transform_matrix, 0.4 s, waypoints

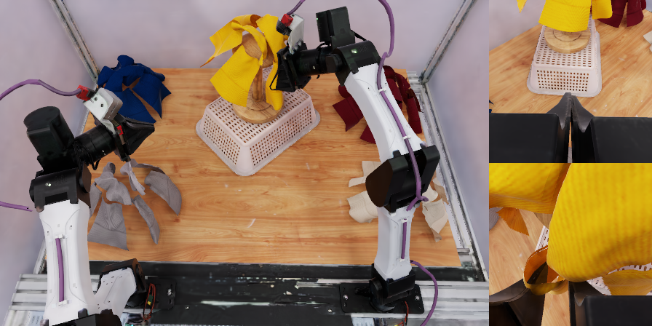R 457 -40 284, 35 78 -51, 85 -50 -19, 21. L 279 238 335, 70 -70 -14, -70 -71 0, 0. Camera -170 13 951, 51 3 -86, 2 -100 -2
right matrix: 0.403 0.847 0.347 0.457 0.370 -0.498 0.784 -0.040 0.837 -0.188 -0.514 0.284; gripper: 0.021
left matrix: 0.100 -0.703 0.704 0.279 -0.095 -0.711 -0.696 0.238 0.990 0.002 -0.138 0.335; gripper: 0.000

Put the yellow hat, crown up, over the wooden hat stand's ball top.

right matrix: 0.414 0.842 0.345 0.455 0.366 -0.501 0.784 -0.041 0.833 -0.198 -0.516 0.277; gripper: 0.048
left matrix: 0.100 -0.703 0.704 0.279 -0.095 -0.712 -0.696 0.238 0.990 0.002 -0.138 0.335
